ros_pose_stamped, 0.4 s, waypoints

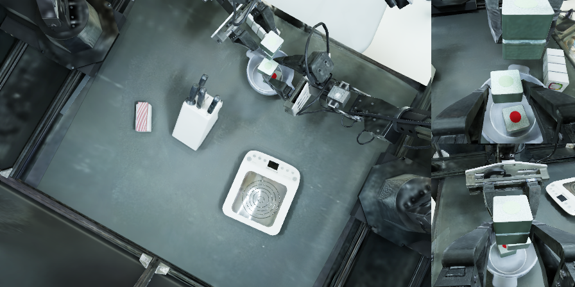R -145 -3 150, 21 94 -28, 98 -22 1, 37. L -124 28 97, -11 -92 -37, -99 11 2, 37. Camera 148 22 784, -7 -4 -100, -47 88 0
right_pose: {position: {x: -0.1446, y: -0.0035, z: 0.1497}, orientation: {x: -0.624, y: -0.501, z: -0.470, w: 0.372}}
right_gripper: {position: 0.0370}
left_pose: {position: {x: -0.1239, y: 0.0277, z: 0.0972}, orientation: {x: 0.557, y: -0.613, z: 0.369, w: 0.421}}
left_gripper: {position: 0.0369}

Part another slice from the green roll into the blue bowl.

right_pose: {position: {x: -0.1559, y: -0.0608, z: 0.1497}, orientation: {x: -0.625, y: -0.503, z: -0.467, w: 0.373}}
right_gripper: {position: 0.0220}
left_pose: {position: {x: -0.1313, y: 0.0169, z: 0.0571}, orientation: {x: 0.648, y: -0.616, z: 0.316, w: 0.318}}
left_gripper: {position: 0.0218}
